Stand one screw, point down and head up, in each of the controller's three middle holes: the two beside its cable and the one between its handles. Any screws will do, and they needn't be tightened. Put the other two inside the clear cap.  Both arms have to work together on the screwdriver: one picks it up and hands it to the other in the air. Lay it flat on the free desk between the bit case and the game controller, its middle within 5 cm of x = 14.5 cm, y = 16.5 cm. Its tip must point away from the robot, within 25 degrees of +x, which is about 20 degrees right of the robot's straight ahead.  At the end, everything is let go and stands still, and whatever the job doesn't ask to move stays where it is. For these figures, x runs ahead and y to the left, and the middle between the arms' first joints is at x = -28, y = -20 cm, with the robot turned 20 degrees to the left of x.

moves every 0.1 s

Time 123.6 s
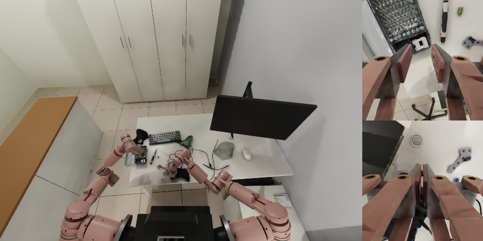C551 R468789353476596512454478586003e543726312 L415774383503599512596500473028e375728338

R490513493
R493509495
R493507495
R494505496
R495504496e501496504
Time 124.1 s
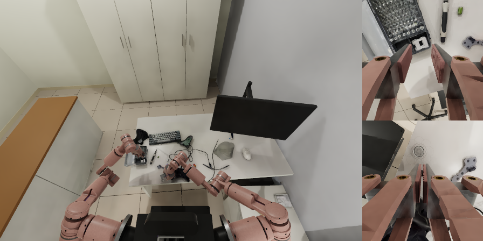C551 R463794349476596512454477586003e540725310 L415774383503599512596500473028e375728338

R497502498e503497505
hold
hold
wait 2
R497503499
R494505498
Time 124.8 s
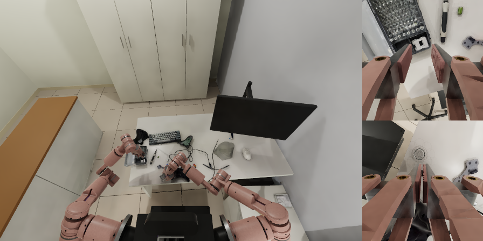C551 R462796349476596513454477586003e540724310 L415774383503599512596500473028e375728338

R490508495
R487510495
R489507495
R493505496
R496503498e499494503
